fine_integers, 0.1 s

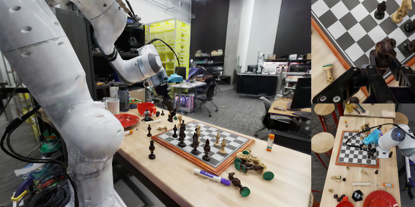R 448 116 152, 31 -24 -92, -64 -77 -2, 25. Camera -103 -384 399, 64 73 -26, 75 -66 0
44770,11614,15175,27919,-10087,5740,2456

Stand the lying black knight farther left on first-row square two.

41527,10926,14343,25796,-8990,9982,23
